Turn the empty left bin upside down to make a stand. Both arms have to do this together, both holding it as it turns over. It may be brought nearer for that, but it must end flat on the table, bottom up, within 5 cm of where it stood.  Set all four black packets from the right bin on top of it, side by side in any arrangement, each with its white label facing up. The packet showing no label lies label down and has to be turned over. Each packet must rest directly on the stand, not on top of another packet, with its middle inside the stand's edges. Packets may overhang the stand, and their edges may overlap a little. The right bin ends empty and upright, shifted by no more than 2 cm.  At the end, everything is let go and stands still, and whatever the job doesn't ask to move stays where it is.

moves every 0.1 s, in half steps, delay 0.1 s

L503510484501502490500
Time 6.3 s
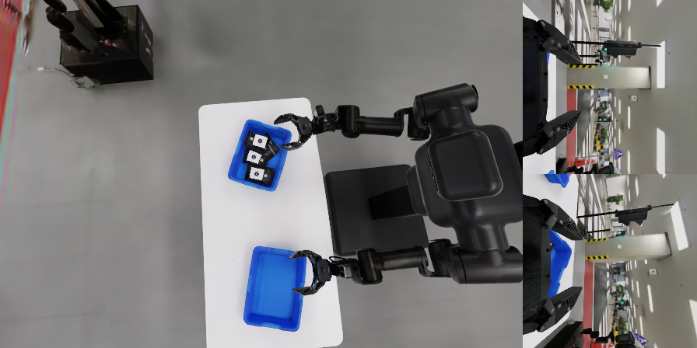C576 R507753357403501476476505597104e654739363 L519748222403480490490501599104e661742238

L507520469499504481500
L516522448498504472491e542482423
L516530440498504466491e543474398
L517528444496508465488
L517530443498508466492
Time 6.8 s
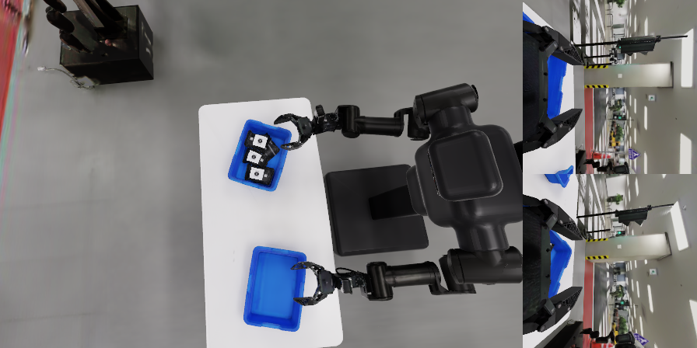C576 R507753357403501476476505597104e654739363 L521757210400507495495502600095e667738224

L517528436498506466490e514470419
L516528434498506466493e504468418
L515528436496506465490
L515528436496506465493
L513524437498506466491
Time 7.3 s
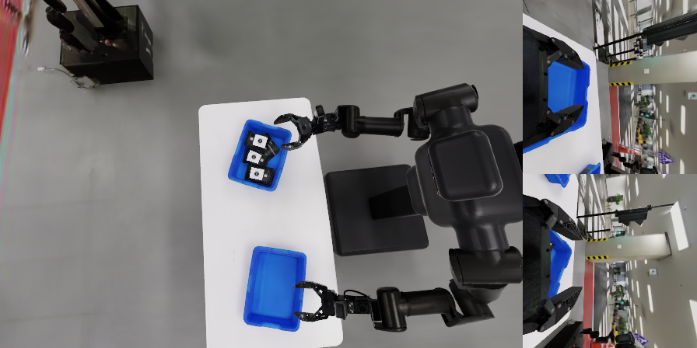C576 R507753357403501476476505597104e654739363 L526767195408539500502504600082e668731205

L511522435498506466493
L510522434498506466490
L511526430498504466493
L511528430498504466491
L509526436497504468493
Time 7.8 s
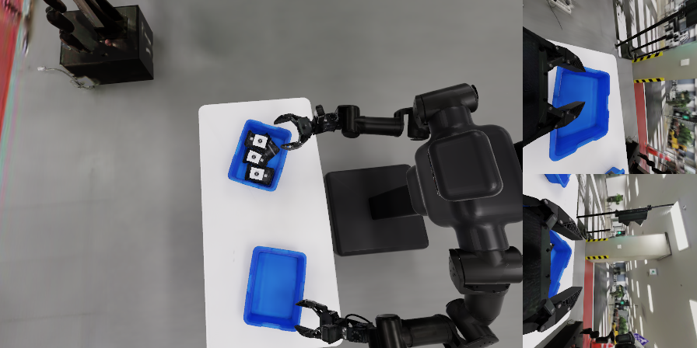C576 R507753357403501476476505597104e654739363 L531776179426567505508502600070e658724190

L504514459498504480495
L503512470499504483493
L509520469500504479494
L505514464499502481500
L504512472500502485500
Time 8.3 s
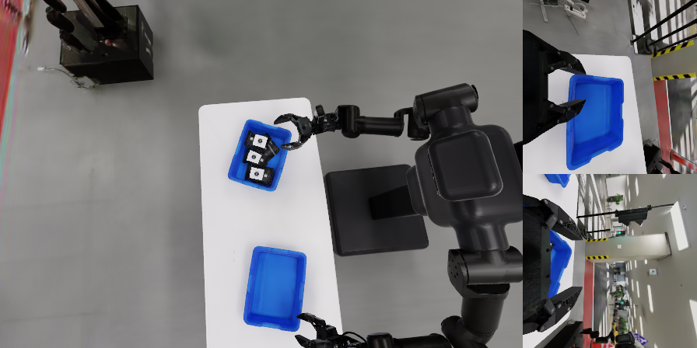C576 R507753357403501476476505597104e654739363 L533781169440580506512501599061e649717180

L502510480499502489500
L501510482498502491500
L502508486500502492500
L503506484500500492500
L502506486498500491500
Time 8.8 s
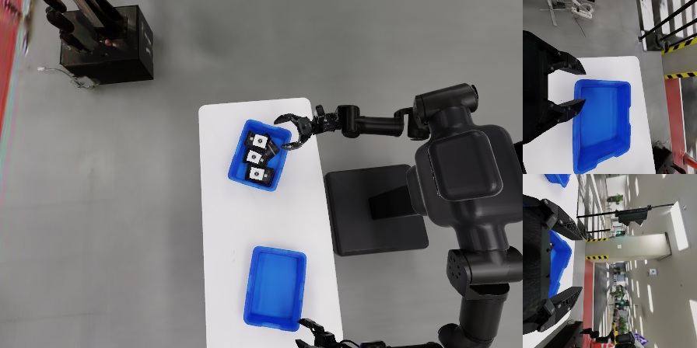C576 R507753357403501476476505597104e654739363 L534783165447585507513500599061e643713177

L502506486498502493500
L501504490499502496500
L500502494
hold
hold
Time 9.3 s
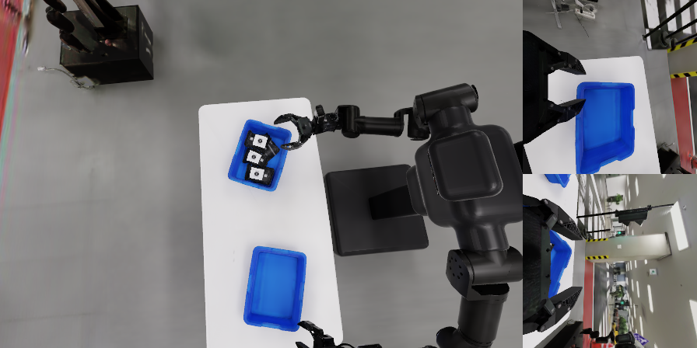C576 R507753357403501476476505597104e654739364 L534784164450587507514500599061e640712176

hold
R500506487505494497500 L487526496
R502510473508488494500 L473552494
R500504479507490496500e498488554 L480542502
R502506473509488497495e493482571 L476542503
R506518460513480491495 L467552498
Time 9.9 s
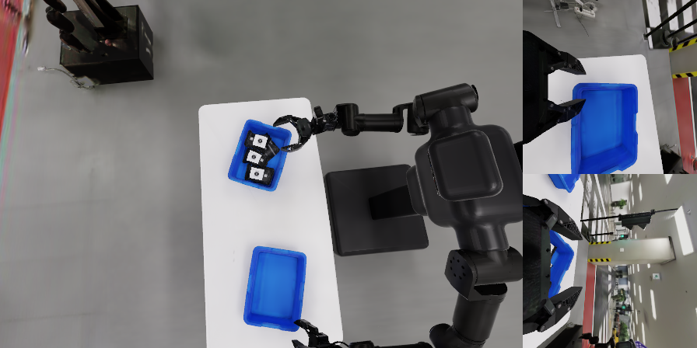C576 R507754353405505470470500595104e652738370 L530793162450586506514501599061e635714178

R504520459511482491500 L471558506
R503514457515480492495 L469552507
R502516446517474491500e471484556 L465554506
R499514441519472491494e464482558 L479534508502498501460
R501518442520472489495 L492510506502498501460
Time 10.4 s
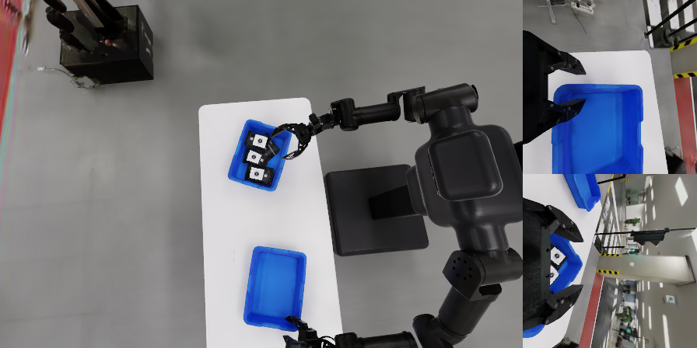C576 R508760341414519453451491587097e647734382 L523806163451587507514500599051e626718183

R501516440517474491493 L492496514500510500460
R498514443519474491495 L489496528500520500467
R499516441520472489494 L488496540500528500478
R499512441519472491495 L491502543498534499479
R499512441517472491494 L492504548498536499479
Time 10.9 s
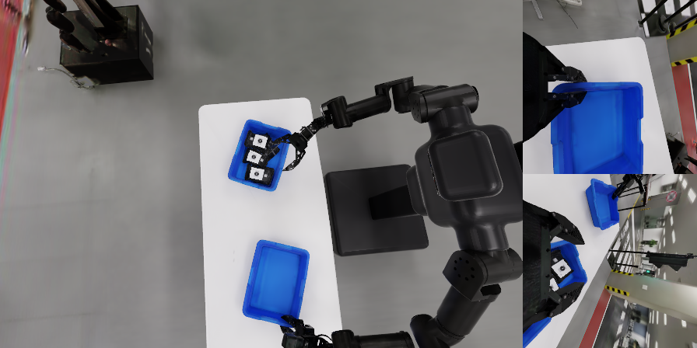C576 R509766326430537439431484570088e636732390 L520805171452586517532500595022e623717183

R499512441517474491495 L491504550499534498490
R496514444519474491494 L492502554499534498490
R496514443519472491495 L490502555498534499490
R496514444519474491493 L492506560498536499490
R496514444517474491495 L491506564498536499490
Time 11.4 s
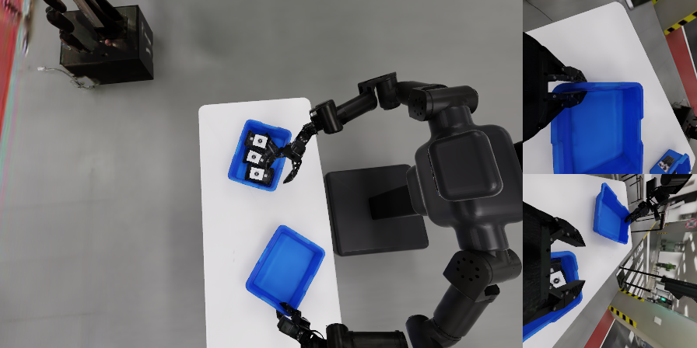C576 R511772312450554432414482549080e619730391 L517804185460586530560500580021e618716184

R496514443517472491494 L492506569500534500490
R493514446519474491500 L493504571500534500490
R494512444519474491494 L494504574498534499490
R496512443517474491495 L494504575498534499490
R495504463510484495500 L498504548500522500490
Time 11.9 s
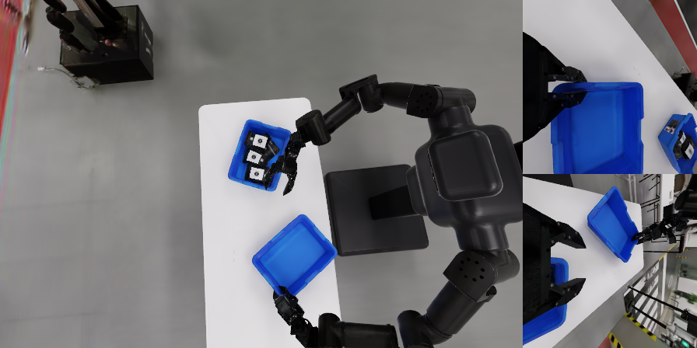C576 R512777298473569433404486524072e601727386 L516804203471587541581500558021e612717187

R494506465510486495495 L499504546500520500490
R498516460515480492500 L499504558498526499490
R497508461510484495500 L500504556500522500490
R494506465511484497495 L502502555500522500490
R500514460515480492500 L503502559500526500490
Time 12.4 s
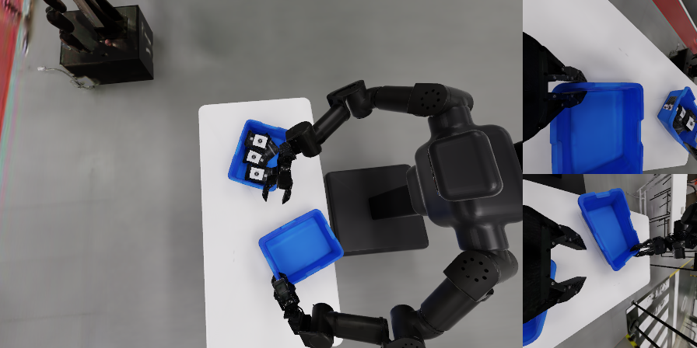C576 R512781291486577438401490509067e589724378 L516805215480587545591499542021e607718191

R497506461510484495500 L501502559499524502490
R494504465509486497495 L503504551500520500490
R497512470512484493500 L505504552498520499490
R498508466510484495500 L503504553500520500490
R495502475507490498500 L502502540500516500490
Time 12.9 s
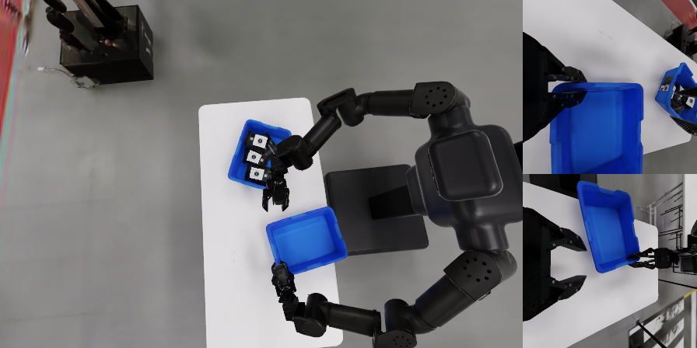C576 R512784282500583445400496494061e579720369 L516805229489586549597500523021e602718195

R497504482507492498500 L503502530500512500490
R498502485505492497500 L502502528499510502490
R498502487502494499500 L503502524500508500490
R497502491502496499500 L502502521500508500490
R500502492504496499500 L502502520500508500490
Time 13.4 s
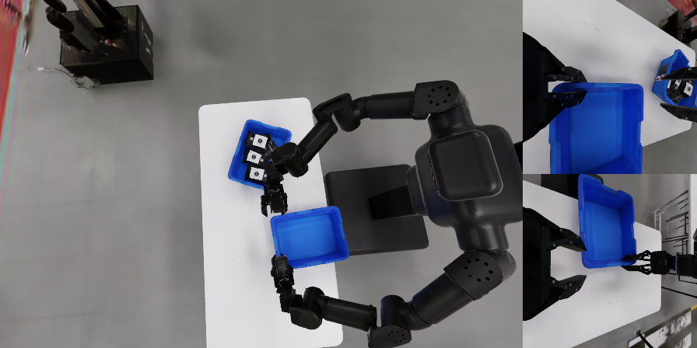C576 R512785278505585448401499488060e575718363 L517805235493587550599499515021e600719197

R498500491504496499500 L501502517500506500490
R498502491 L501502517500506500490
R498502491502496499500 L501502517499506502490
R500500494 L500502513
R497498497 L502502509
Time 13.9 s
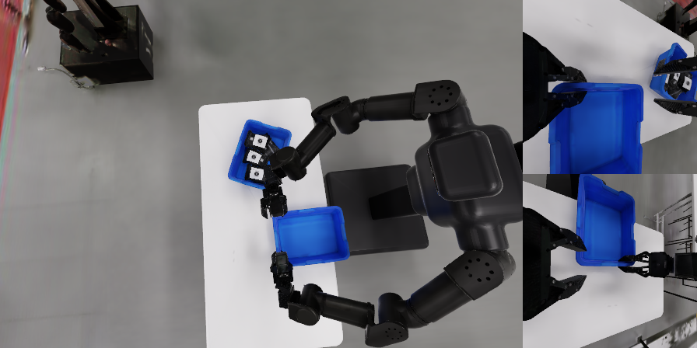C576 R512785276508586450401500485060e574716360 L517805237495587550599500511021e599719199

L501502504
L501504504
L501504502
L501504502
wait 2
R502526492500502500500
R505552483500506500500
R513564477
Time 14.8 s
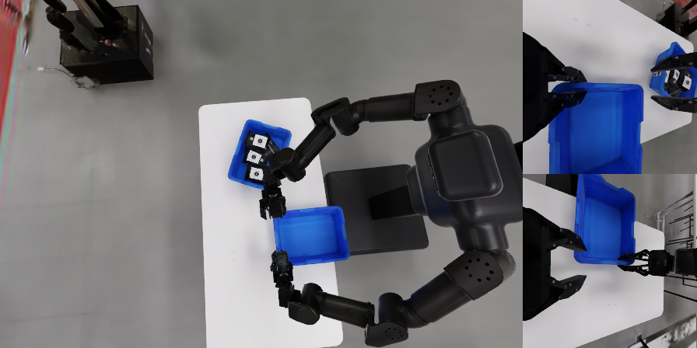C576 R511789275506587450401499487060e574717357 L517805238494587550599500511021e599719199

R513558477
R508544481
R506534487
R505528489
R505526491
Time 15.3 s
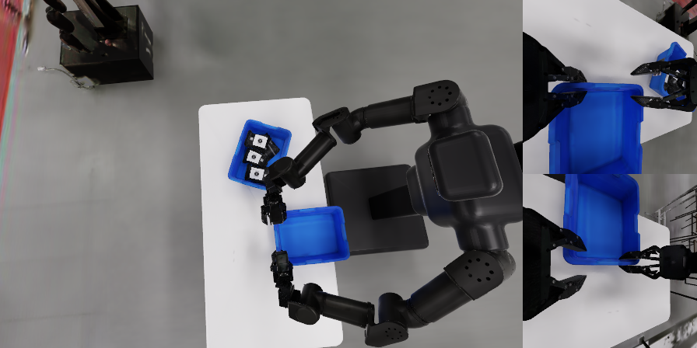C576 R512799270506587450401500487060e575719350 L517805238494587550599500511021e599719199

R505522491e494494494
R504518493e493492496
R499512498
R499512496
R502512492
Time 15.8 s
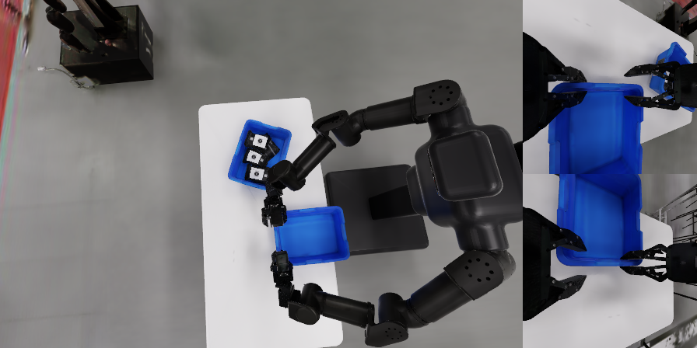C576 R513803268506587450401500487060e574718348 L517805238494587550599500511021e599719199

R500510494
R499504496500502500460
R500500500500502500460
R500500500500502500460
R499502502500502500468
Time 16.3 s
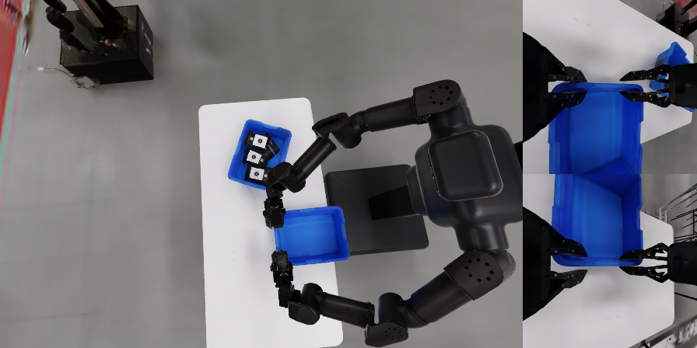C576 R514804267507587450401501488022e574718346 L517805238494587549599500511021e599719199

R497502503500502500479 L501502502
R497502503499500502480 L501502502
R497502503499500502480 L501502502
L501502502
L501502502
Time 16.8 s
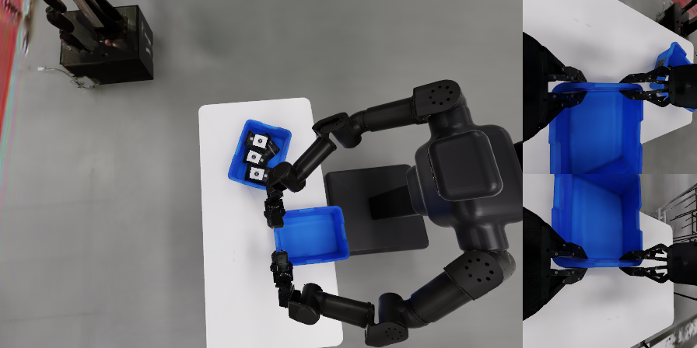C576 R514805267506586450401500488022e574718349 L517805238494587549599500511021e600718197

hold
L501502502
hold
L501502502
L501502502
L501502502
R497470503500500506490 L501472502501500504490
R495442503498500512490 L499442502499500510490
R494408498496498520490 L498408499499500518490
R499390498497498522490 L501390498497498522490
R500382494496496528490 L500384494496498528490
R498382491495496532490 L498384493496498532490
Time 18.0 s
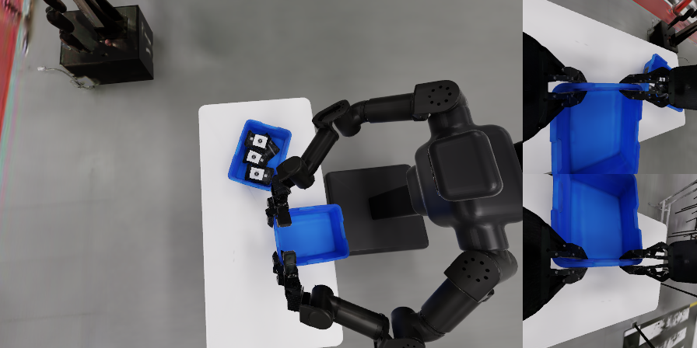C576 R512783267490585449402482488020e575718360 L515783238478585547597518513020e610714187

R499394489494494534490 L501396490496498534490
R498404485493494536490 L502406486493498536490
R501420484493494536490 L505420485493498536490
R503428482493492536490 L505428483493496536490
R505440483493492536490 L510442482493496536490
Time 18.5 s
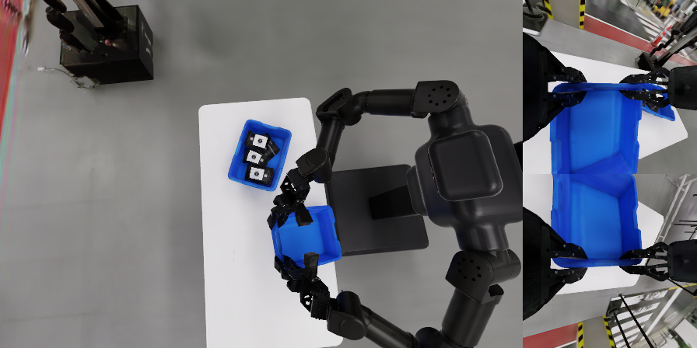C576 R509759264464574444415449487020e577717369 L514759235449575542585550514020e624707175

R504448480493492536490 L510448482491496535490
R506458479494492534490 L513458479490494533490
R505462476494492534490 L513462479490494533490
R507466477494492534490 L513466479492494533490
R506468479494492534490 L512468481492494533490
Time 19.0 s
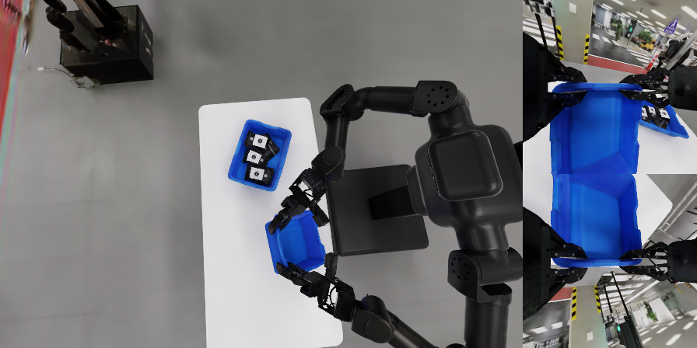C576 R508746259445554437438423487020e580719374 L514746230424555534562577515019e636697169

R506474479492492533490 L512474481490496533490
R506478479492492533490 L512480481488496532490
R506486479493492531490 L514486481488494532490
R506492479493492531490 L516492482488494532490
R508496481492492533490 L516496482488494532490
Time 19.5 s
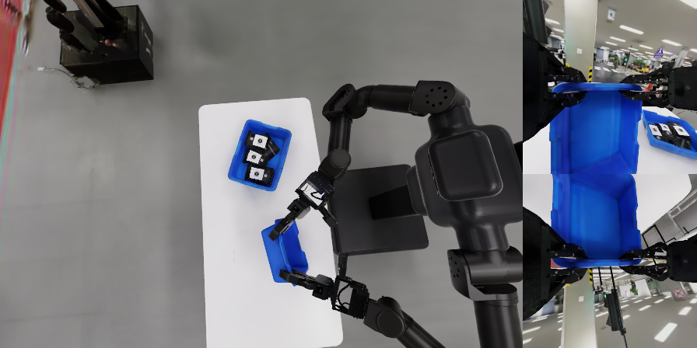C576 R508738253435528429467406492020e583721376 L516738225408528525532594510019e642691167

R508498481492494533490 L515498484488494532490
R505504483493494531490 L513506483489494530490
R503508482491494531490 L512508483489494530490
R505516485490496533490 L510518486488496532490
R504526487490496533490 L510526488488496532490
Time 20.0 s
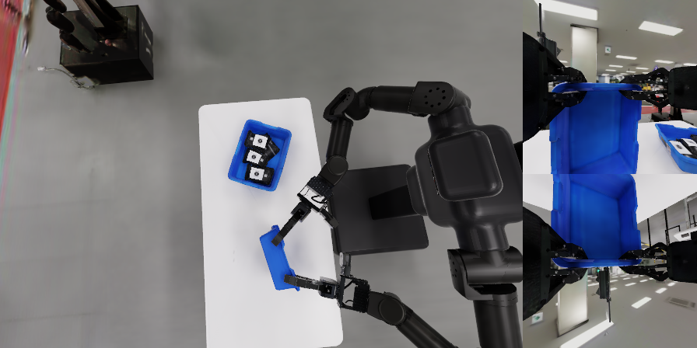C576 R509736249435499424501400501020e586724374 L518736221402499520499600500019e647700171

R503540490490498533490 L509540490488496532490
R502544494490500533490 L507546492488496532490
R504554495491500531490 L506556494488496532490
R504564495491500531490 L506564494487496529490
R518576501498500512490 L520576498493496510490
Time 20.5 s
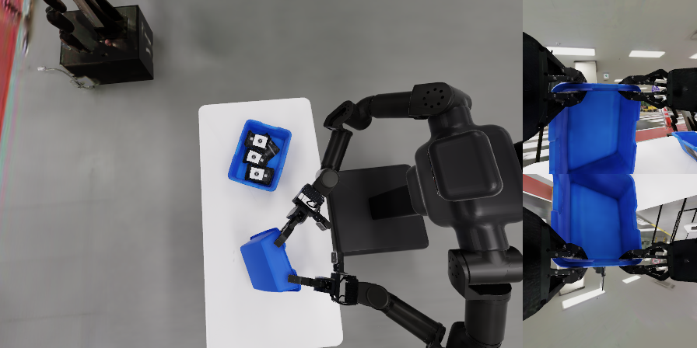C576 R511743248442467425534407514019e588728366 L521743220408467520465593489018e649717180

R531584507506500494490 L532584504498496491490
R500500500500500500490 L500500500500500500490
R500500500 L500500500
R494482500 L496484499
R499506502 L502508501
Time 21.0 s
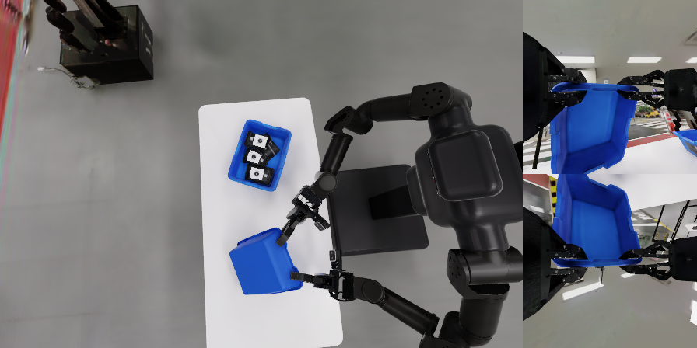C576 R513746249443466425535408515018e590730363 L524747222408465519463592489018e649722185

L499502498
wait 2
R515518507 L514518502499498498490
R532536512 L531536509497498495490
R545552518504502493490 L544554513500498487490
R549558519508500488490 L548560514501498484490
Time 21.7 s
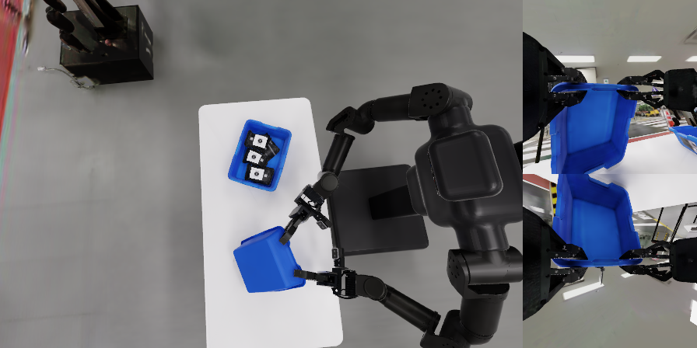C576 R518750250442467425535407514018e592732364 L529751224407467519465593488019e651723186

R545556518508500488490 L542558513503498482490
R541560517507500485490 L540562512506498481490
R543562517508500481490 L541564510506498481490
R545566518508500481490 L543568511506498481490
R545576518508500480481 L543578511506500479490
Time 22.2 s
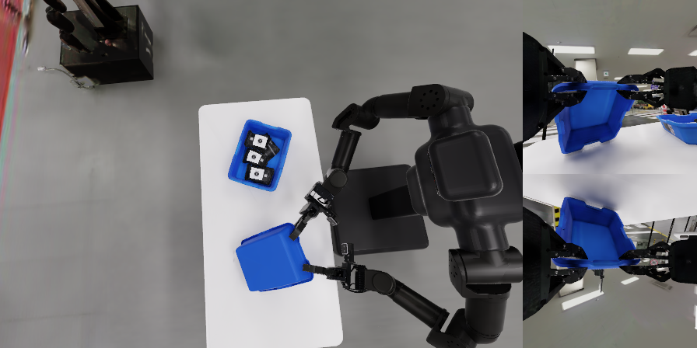C576 R528761254440476424525404510022e599734369 L538762228405476518474596491020e657723187

R545588518509502478480 L542588513507500477481
R545592518511502478477 L543592511506498475479
R543596517511500478475 L539594508506498475477
R541598517511498478472 L538594507505498476474
R530576511509500484469 L527572502503498482472
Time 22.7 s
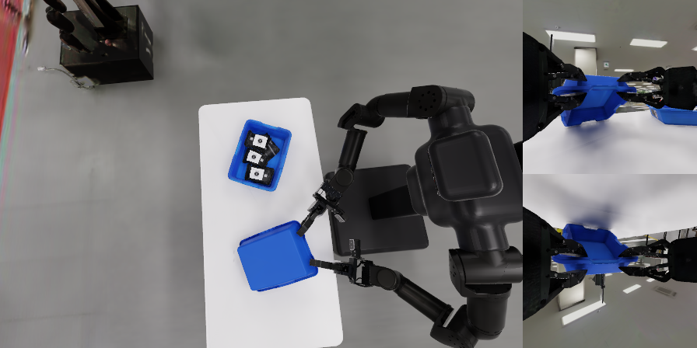C576 R536777257437488423512401506034e603735371 L547778231402488518487599496031e660724190

R519554506509500484524 L516550501504498480527
R513544504511500478523 L509540498507498477525
R510542501510500474540 L506536502509500476540
R507528492508500475529e508500509 L494524505511500476529
R500528485508498473539 L486526504510500474539
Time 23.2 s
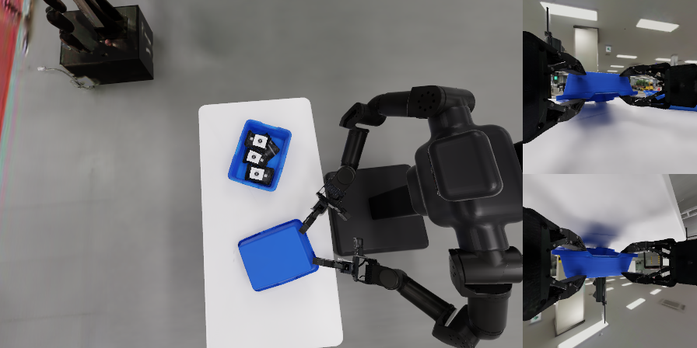C576 R538789258436507423494400497073e605735372 L549789232402507517508600502071e661723189

R496528486508500475527 L482524505509500478528
R495518488505500485517 L485514502506500487518
R495510488501498490508 L485510500505500491508
R497514489503498490500 L485512500505500491500
R494514492503500490500 L485510500504500493500
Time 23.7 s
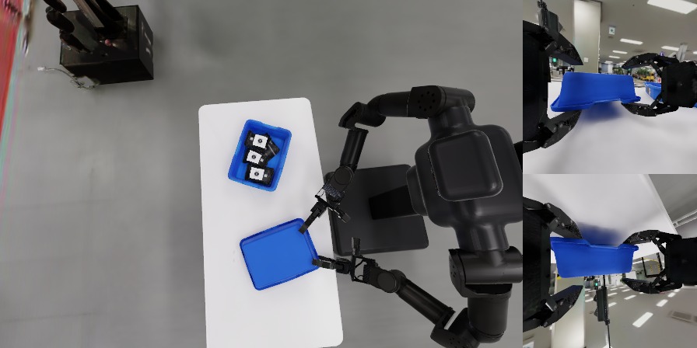C576 R537795256438520424479403492101e604735372 L547795233404521518522597507099e659722188

R495510490502500492500 L488510498504500493500
R496510493502500492500 L490510499504498493500
R497510491502500492500 L489510497502498492500
R497510491502498492500 L488510498502500492500
R497504491 L490502499
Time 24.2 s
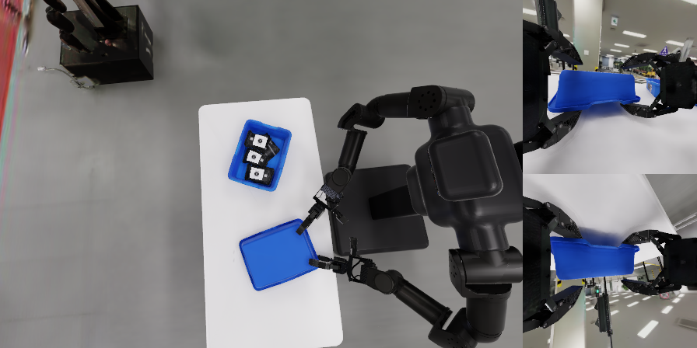C576 R536799255440527425471405489101e603735370 L545799233406527518530595510100e658723188

R497498495 L494498498
R501498496 L497498497
R501500496 L497498497
R501500496 L497498497
R501498496
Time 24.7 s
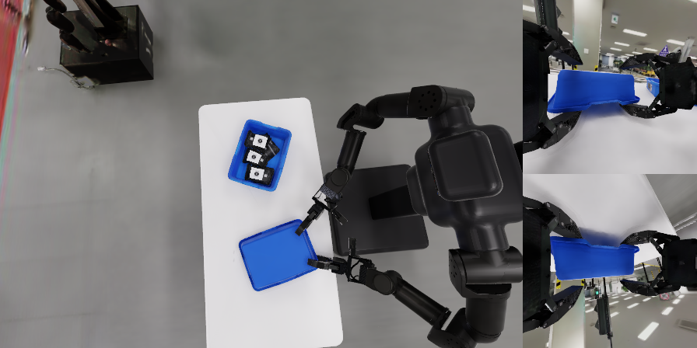C576 R536799254440527425471405489101e602735370 L544799233406528518530595510100e657723187

hold
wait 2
L500500500502500501460
L499500502502500501460
L500500500500500500460
L499498502500500500460
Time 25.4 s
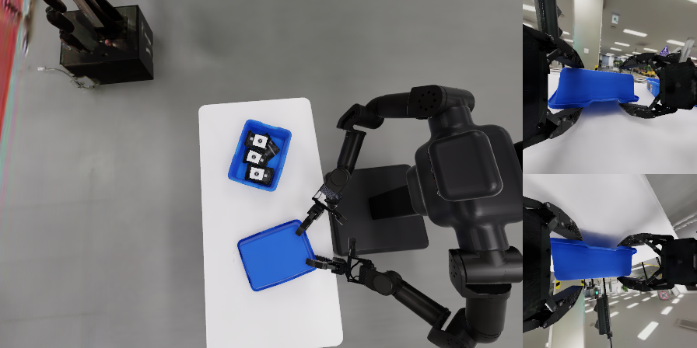C576 R536798254440527424471405489101e602735370 L544799232406528519530595511088e657723187

L499498502500500500460
L500500500500500500460
R518494524
R536486546
R530496538
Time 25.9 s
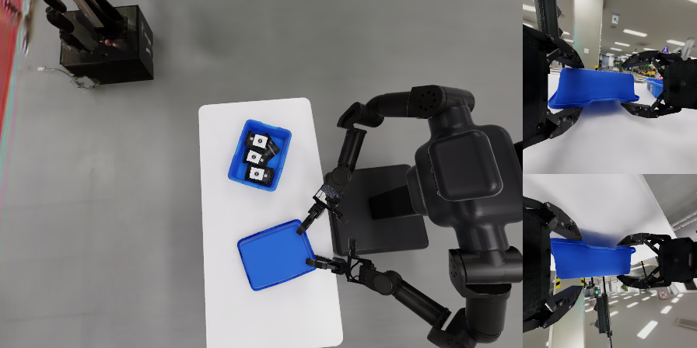C576 R538796258440526424472405489101e603734374 L544799232406527518530595511088e657722187

R523482536 L499500481500502500490
R518460543 L496500463500506500490
R518454558 L497502449498508499490
R506448548 L495502442498508499490
R496444541 L496502438498508499490
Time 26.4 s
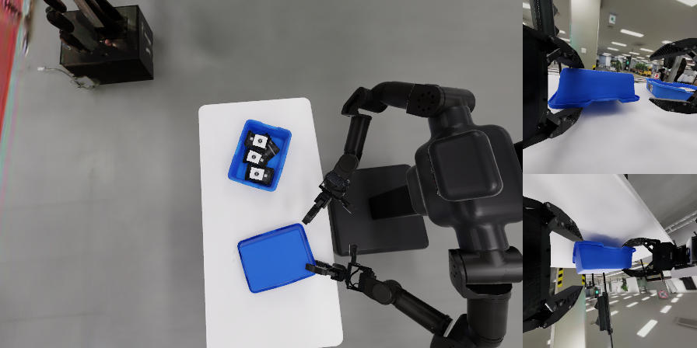C576 R543787268441527424471405489101e606729387 L544798225407527524530595509087e655718183

R487436538 L495502434498508499490
R488456526 L495502455
R486456527500502500494 L496502453498504499490
R488448534499504498494 L497500449500508500490
R479436542498504499495e513468541 L495502434500510500490
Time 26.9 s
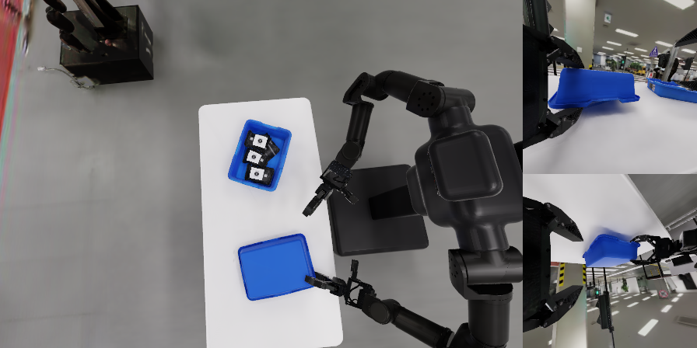C576 R540774275440527425470405490098e607722396 L543798213409527531531595507087e651714179

R487458528 L494502452
R487470538495510496500 L493502448498506499490
R483470549491518489500 L496500443500510500490
R481470551490518491500 L496502432498508499490
R481486549488520490500 L492502429498508499490
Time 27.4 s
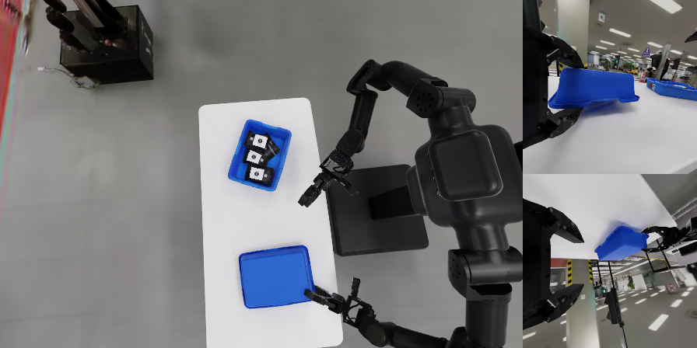C576 R535763285434526429465406499095e610717403 L542798200412527538531595505087e645713177

R480506552486526485500 L493502427498510499490
R490510534491518489500 L492502445
R492510533491518489500 L487506475499500496514
R482512545486526485500 L487512502500500492514
R480516552482530482500 L484518506500500487513
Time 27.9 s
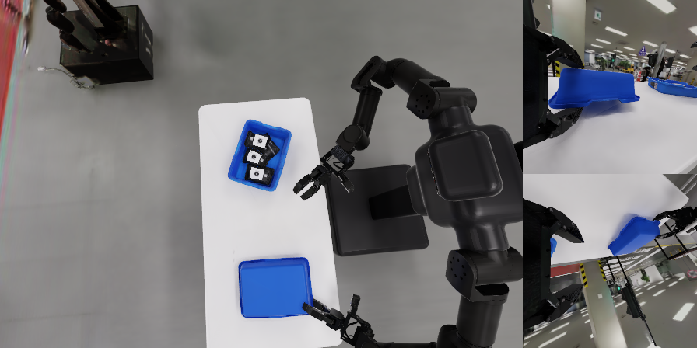C576 R530764296424526441456412518095e615717405 L540800190414530542534594502094e638714178

R481516551482530482500 L479514506502500486506
R481516551484530483495 L484512504503500490500
R481514551482530482495 L491508502
R481514551482530482495 L518508501
R480514552484530483500 L541502504
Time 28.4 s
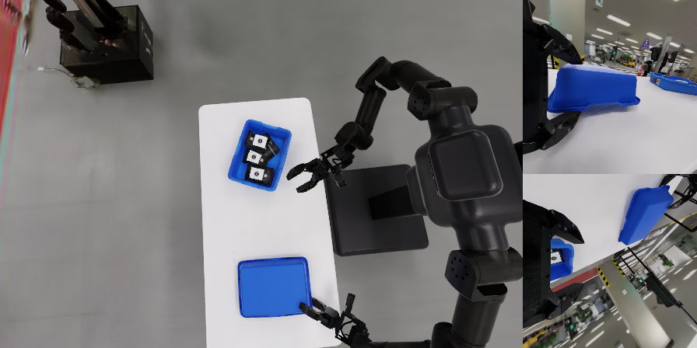C576 R524768309415531458451425544091e620719404 L538802191416535542540592503101e637714178

R481514551482530482500 L557502505
R480514552482530482500e534522483 L560500508
R481514549486528485500e533522481 L546472508501508496500
R484514545486526485500 L530442505501516496500
R488510534489520488500 L513442498500514500500
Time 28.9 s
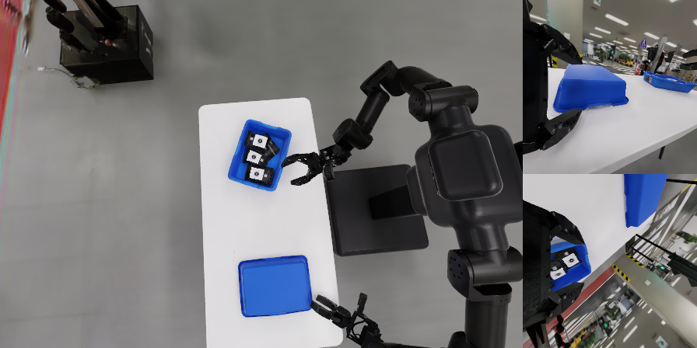C576 R519771320412539474454440566090e626724401 L549796192419536547541591501101e643707173

R488508534490520491500 L512446502500516500500
R488510534489520488500 L511438505500518500500
R487510536489520488500 L503430497499516502500
R485508537488522490500 L506430502500518500500
R487512538489522488500 L508430502501518498500
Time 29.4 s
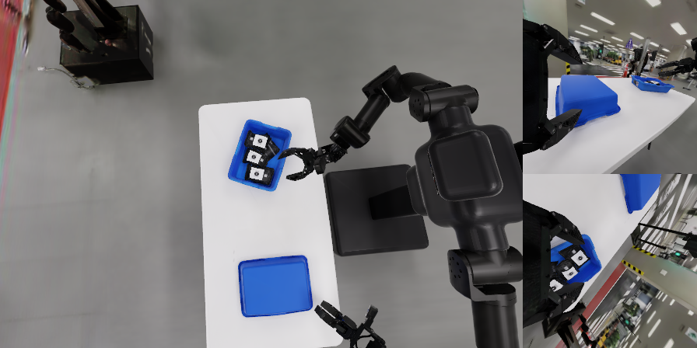C576 R515772328412546485462452579090e629728396 L552781193427536559541591495101e642694168

R487514538489520488500 L502432499500518500500
R482512545488524486495 L502434501500518500500
R482516553484530483495 L503432497499516502500
R477512554482532484495 L500456494498510501500
R475510555482532484500 L500486500
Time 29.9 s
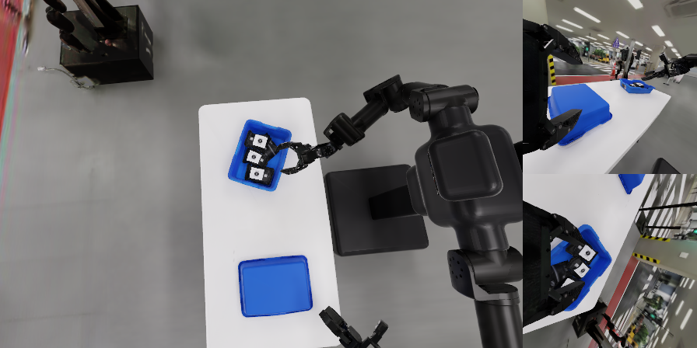C576 R512776339418557498475468591086e630733388 L552765193436536568539591489101e640685165

R472510556484532485500
R472508556484532485500
R474510553482532484500
R473510555482532484500
R474510553482532484500
